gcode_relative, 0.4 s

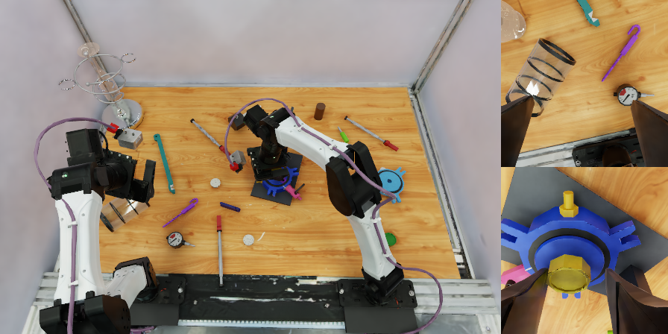R 351 -43 58, -1 13 -99, 96 28 2, 56. L 218 325 204, 55 -15 -82, -26 -97 1, 93. Camera -163 7 962, 50 3 -86, 2 -100 -2

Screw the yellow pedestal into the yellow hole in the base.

T1 G91 G1 X0.6 Y0.2 Z-0.5 A0.1 B0.1 C0.0 S55.7
